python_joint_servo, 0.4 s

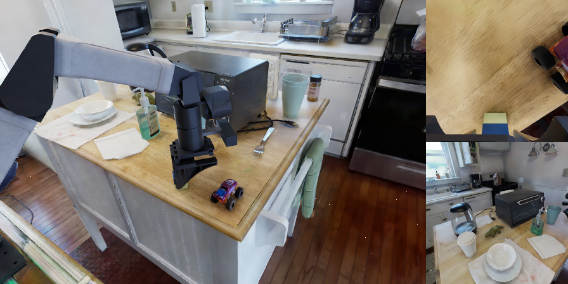R joints -35 134 113 -69 1 11, 338 -228 27, -2 -2 -100, -71 -70 3, 52. Camera 7 -555 423, 70 46 -54, 52 -85 -5
arm.servo_j([-0.603, 2.334, 1.968, -1.211, 0.023, 0.189])
arm.gripper.move(0.052)

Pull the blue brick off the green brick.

arm.servo_j([-0.613, 2.338, 1.990, -1.213, 0.002, 0.196])
